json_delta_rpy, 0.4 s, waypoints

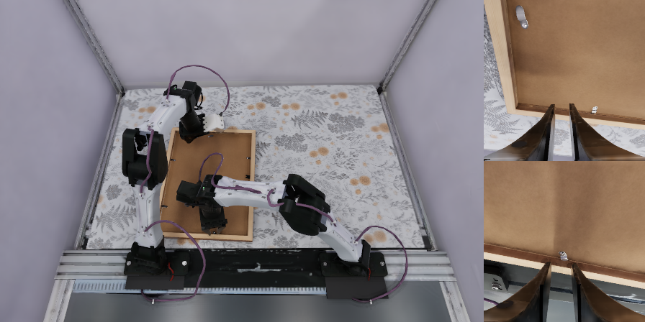R 104 131 32, -1 8 -100, 18 -98 -8, 22. L 436 232 69, 8 -12 -99, -99 -12 -6, 14. Camera -158 19 959, 49 2 -87, 1 -100 -2

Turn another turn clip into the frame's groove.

{"right": {"position": {"x": 7.3, "y": -0.8, "z": -2.4}, "rotation": {"roll": -0.5, "pitch": -0.6, "yaw": -1.0}, "grip": 0.24}}
